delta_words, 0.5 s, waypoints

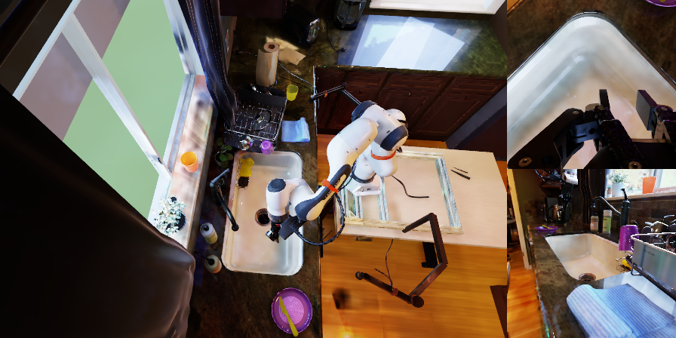R 122 1247 303, 11 93 -34, -78 -13 -62, 33. Camera 1428, 0 89 47, 100 0 0

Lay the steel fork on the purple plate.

R right 3 up 39 away 239 tipaway 9 ccw 10 tipleft 11 close 1
